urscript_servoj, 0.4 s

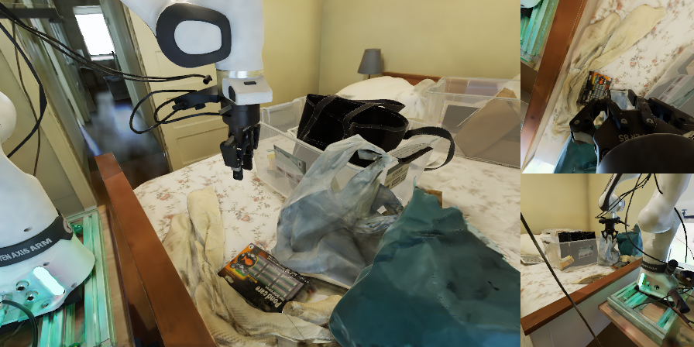R joints -6 -7 -7 -145 0 134 43, 426 -92 250, -4 3 -100, 82 57 -2, 44. Camera 203 -547 534, 44 75 -50, 85 -52 -4
servoj([-0.1066, -0.1202, -0.1173, -2.5324, -0.0027, 2.3390, 0.7543])
rq_move(128)

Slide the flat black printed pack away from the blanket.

servoj([-0.1865, -0.0194, -0.1786, -2.5424, -0.0188, 2.4895, 0.9327])
rq_move(127)
